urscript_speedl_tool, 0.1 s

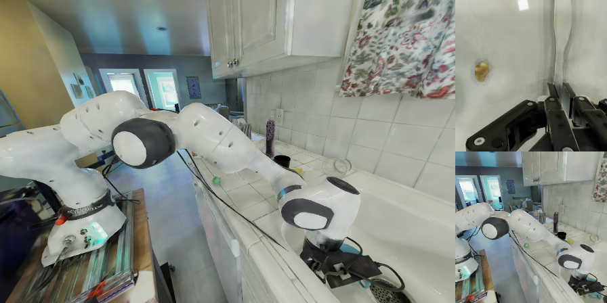R 212 562 274, -13 99 -2, -96 -14 -23, 11. Camera 585, -3 38 92, 100 7 0

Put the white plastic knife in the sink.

speedl(in_tool([0.000, 0.000, 0.000, 0.03, 0.01, -0.02]), a=5)
rq_move(254)
